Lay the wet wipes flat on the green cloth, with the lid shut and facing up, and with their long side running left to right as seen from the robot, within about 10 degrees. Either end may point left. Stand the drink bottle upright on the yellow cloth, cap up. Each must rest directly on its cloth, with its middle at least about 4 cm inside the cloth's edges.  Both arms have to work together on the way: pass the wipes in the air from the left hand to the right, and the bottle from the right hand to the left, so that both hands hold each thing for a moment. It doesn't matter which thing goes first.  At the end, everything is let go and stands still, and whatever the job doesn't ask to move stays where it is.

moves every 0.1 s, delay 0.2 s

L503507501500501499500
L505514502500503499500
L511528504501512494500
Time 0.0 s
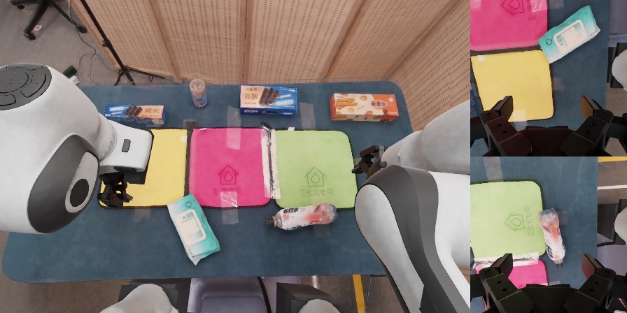C570 R568636279498600499491499400085e561553161 L445638287499600498493498400085e436553171

L516542505502521489500
L519552504501529484500
L520556503499533481500
L519557500498535480500
L519556499497536480500
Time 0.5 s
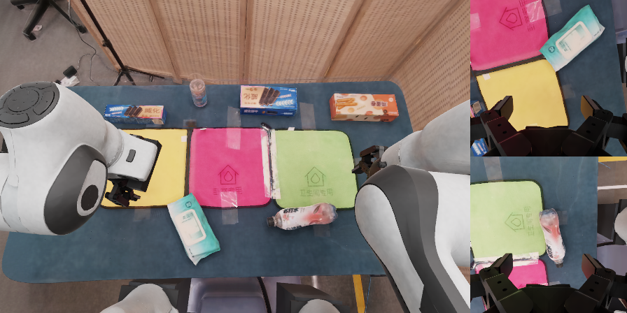C570 R568636279498600499491499400085e561553161 L449648289507600501473503404085e433552174

L519556497495537481500
L518556494494537482500
L516557490492538482500
L514558486491539482500
L510557481492531487500
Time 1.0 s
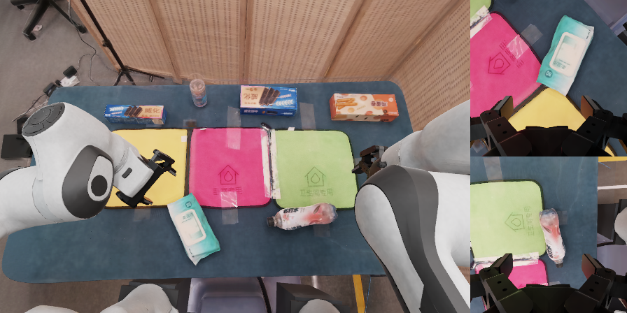C570 R568636279498600499491499400085e561553161 L456666287530595488435511425085e426547191

L508556476493523491500
L506551474495514496500
L504546473497507498500
L502536477498503499500
L501526481
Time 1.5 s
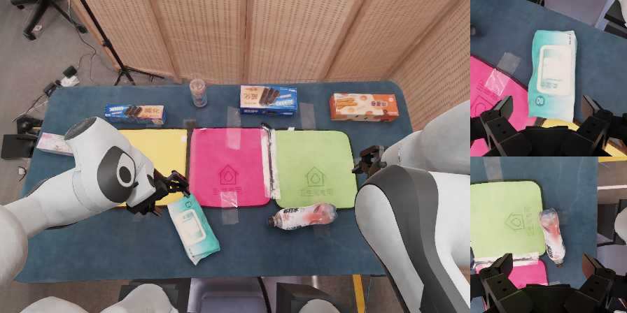C570 R568636279498600499491499400085e561553161 L460685278537588470416517448085e430545212

L500516489
L500510494
L500506497
L500505498
L500505497
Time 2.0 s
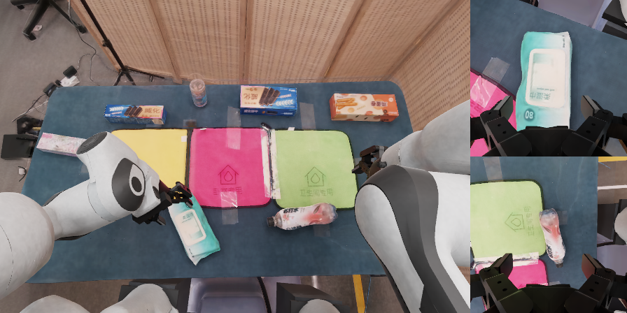C570 R568636279498600499491499400085e561553161 L461691273536588468416516449085e433545217

L500505497
L499505497
L499504498
L499503499
hold
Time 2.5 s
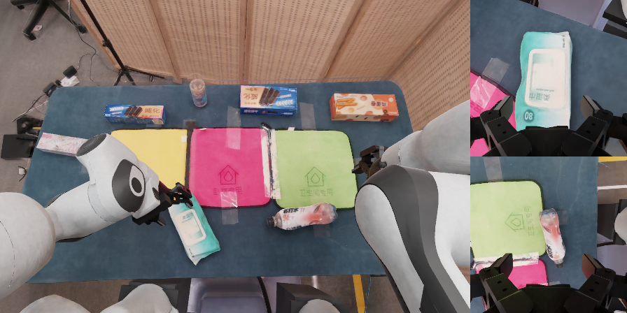C570 R568636279498600499491499400085e561553161 L461692273537587469416517449085e433545218

hold
hold
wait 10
L502504500501501500500
L504510499500502500500
L508519496500504500500
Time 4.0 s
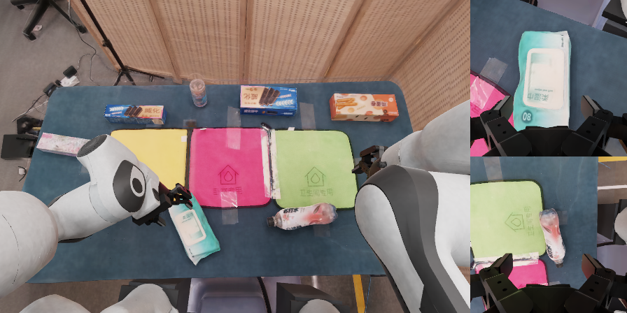C570 R568636279498600499491499400085e561553161 L461693273537588469416517449085e434545219

L510528492500505501500
L510531491499505502500
L509532490499504502500
L506525492499503502500
L503519495
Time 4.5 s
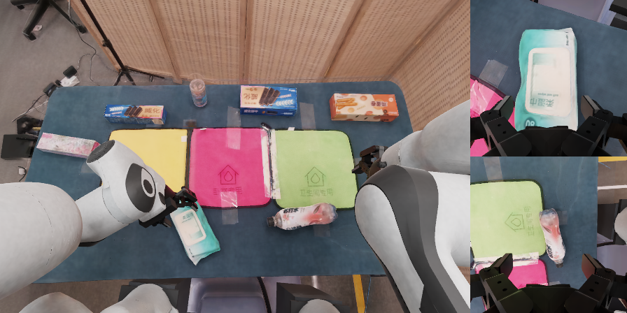C570 R568636279498600499491499400085e561553161 L464699272538587469415519452085e438546224

L501511498
L501506500
L502504501
L502503501
L502503500
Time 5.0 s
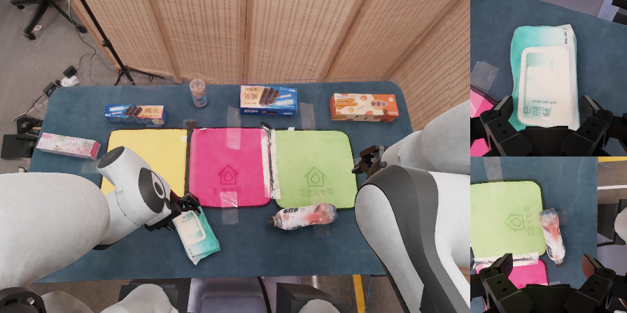C570 R568636279498600499491499400085e561553161 L465704270536587468414518453085e444548230

L501503500
L500503499
L500502499
hold
hold
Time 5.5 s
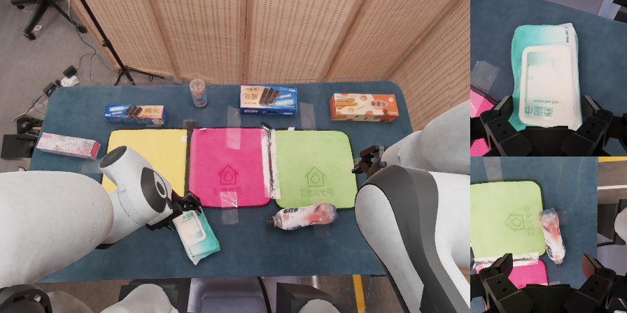C570 R568636279498600499491499400085e561553161 L466704270535588468413518453085e444548230

hold
hold
hold
L499500499499500500460
L499500499499500500460
L499501499499500500460
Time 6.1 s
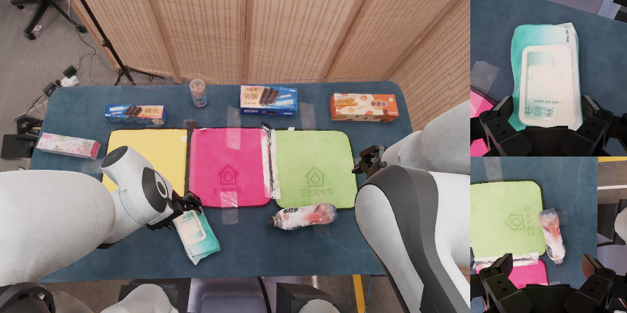C570 R568636279498600499491499400085e561553161 L466704270535588467413518454084e445548231

L500501500499500500460
L500501499499500500460
L500501499499500500460
L501501499499500501460
hold
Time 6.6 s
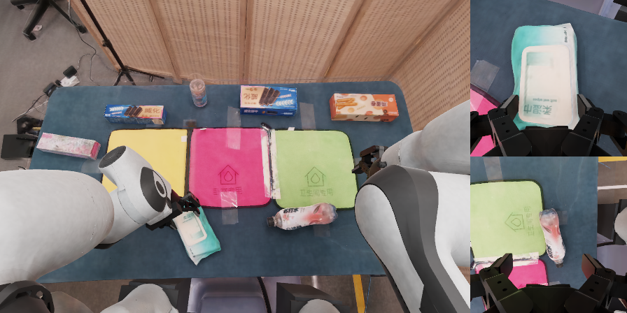C570 R568636279498600499491499400085e561553161 L465704270536588468414518453072e444548231

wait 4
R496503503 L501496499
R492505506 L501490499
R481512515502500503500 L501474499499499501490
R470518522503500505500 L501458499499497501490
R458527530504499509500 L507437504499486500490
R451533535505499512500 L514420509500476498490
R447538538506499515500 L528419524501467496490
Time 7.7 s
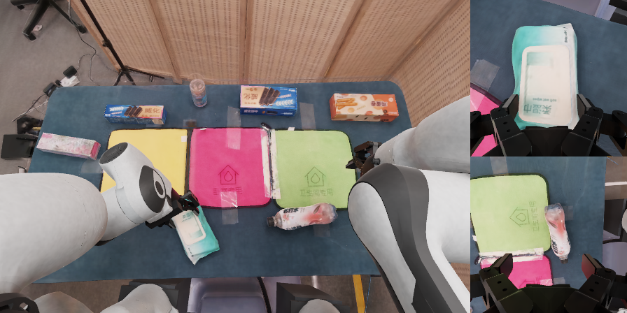C570 R564638283495600503492503400085e562552163 L465701271533588467413515453071e442547227

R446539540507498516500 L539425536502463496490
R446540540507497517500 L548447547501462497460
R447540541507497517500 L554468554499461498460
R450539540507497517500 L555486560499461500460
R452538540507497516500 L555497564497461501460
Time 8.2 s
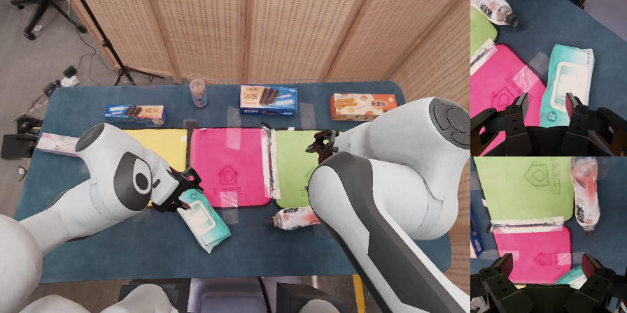C570 R544648297476596513492512401085e565547177 L475678285546588485439519423045e431545209

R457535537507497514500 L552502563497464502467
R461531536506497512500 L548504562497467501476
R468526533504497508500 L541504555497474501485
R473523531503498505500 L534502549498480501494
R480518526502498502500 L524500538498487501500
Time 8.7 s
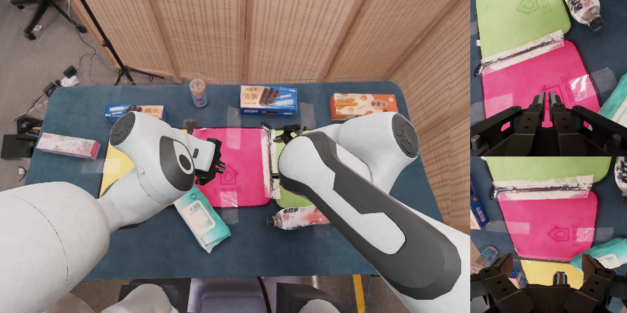C570 R526659308456587521491519402085e566545195 L494676307549587506478519404004e441545219

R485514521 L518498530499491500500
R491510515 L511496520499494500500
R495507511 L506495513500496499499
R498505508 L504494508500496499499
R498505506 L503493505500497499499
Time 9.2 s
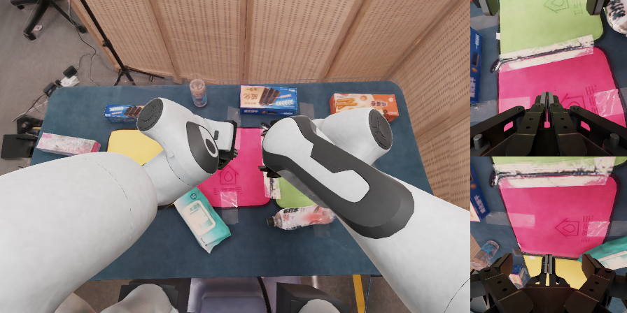C570 R520663314453586521491520402085e562545206 L502678318546588510489517402001e449548228

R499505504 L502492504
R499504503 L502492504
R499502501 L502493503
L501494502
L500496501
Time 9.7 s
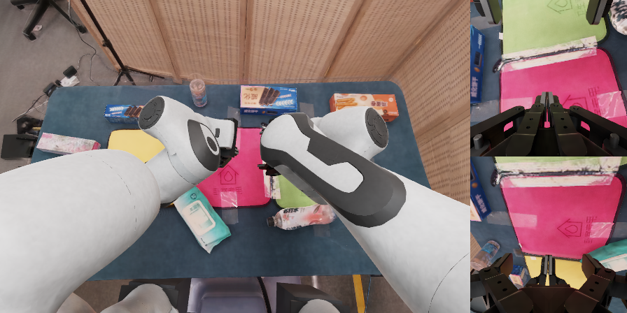C570 R519665315453586522492520402085e561545208 L502678319547588511490517402001e450548229

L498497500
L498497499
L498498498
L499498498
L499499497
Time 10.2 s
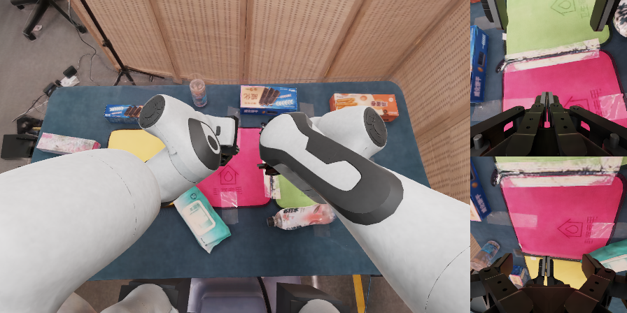C570 R519665315453586522492520402085e561545209 L503677320547587512492517402001e450548228

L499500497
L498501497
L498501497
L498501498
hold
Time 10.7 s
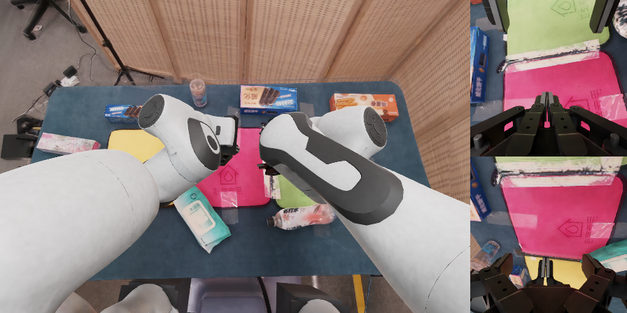C570 R519665315453586522492520402085e561545209 L503676320547587512492518402001e450548228

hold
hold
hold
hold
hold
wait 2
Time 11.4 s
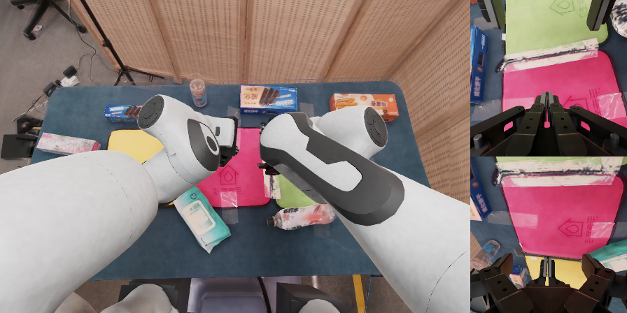C570 R519665316453586522492521402085e561545208 L502676319547588512492518402001e449548228

hold
L495502495500500500540
L490504490500501500540
L478509477500509500540
L467513466500517500540
L455517453500527499540
L448518445500534498540
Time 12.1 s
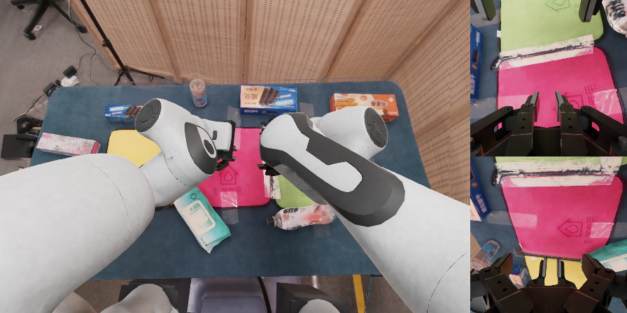C570 R519665315453586522492521402085e561545208 L499678316546588510489517402025e448547227

L445517441501538497540
L446517440501540497539
L450515442501539497531
L454514446501537496522
L462511455501529496515
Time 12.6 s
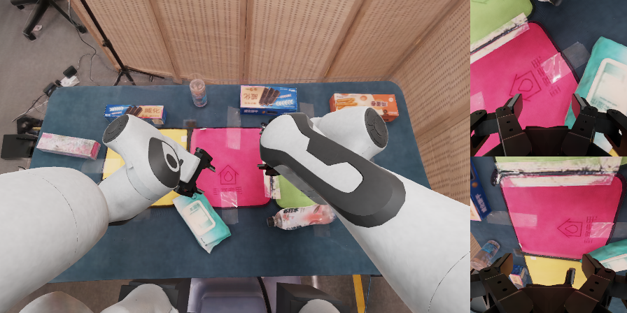C570 R519665315453586522492521402085e561545208 L480687296544589489450515415067e441546223

L468509462501523496506
L478506473501515496500
L485503481501510496500
L493499489501506496500
L497497495501504497500
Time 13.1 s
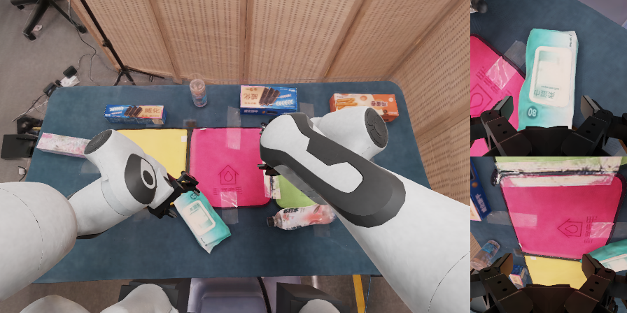C570 R519665315453586522492521402085e561545208 L466693280540589476427515433085e437546221

L499496499501503497500
L499496500501503497500
L499497500501502497500
L499497500501502497500
L499497500500502498500
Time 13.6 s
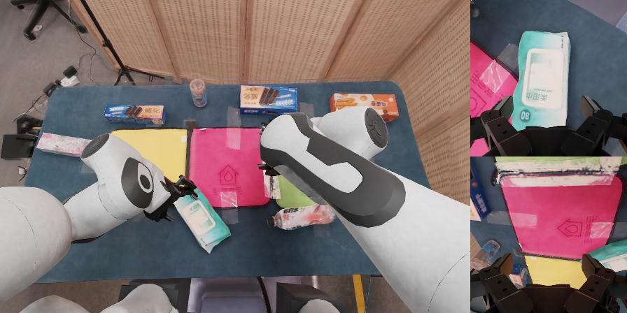C570 R519665315453586522492521402085e561545208 L465693278540588475426515435085e436545220

L500498500
hold
hold
hold
hold
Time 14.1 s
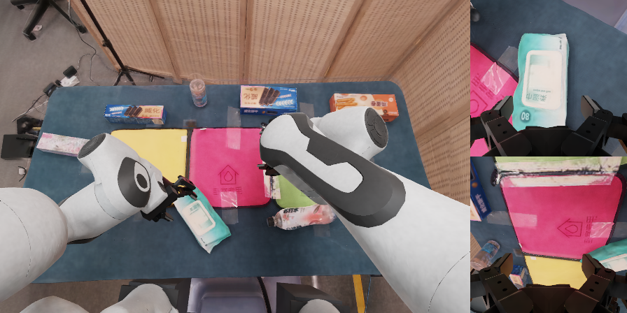C570 R519665315453586522492520402085e561545208 L465692278541588475425517436085e436545220

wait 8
L502507501500501500500
L504512501
L509523500500504500500
L514532500500505500500
L516536499500504501500
L514538499501503502500
L509532501502501502500
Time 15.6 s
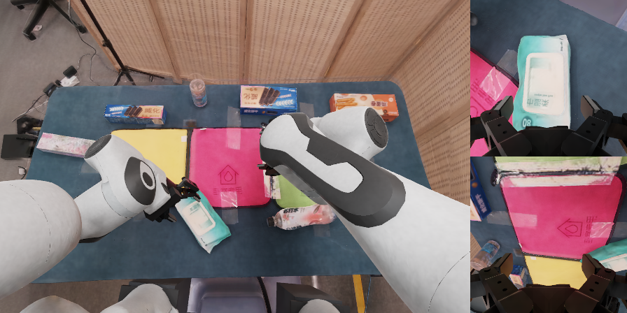C570 R519665315453586522492520402085e561545208 L468695277542587473423518439085e439546224

L505525502502500502500
L501517504502500502500
L499511505503499502500
L499508506503499502500
L499507505503499502500
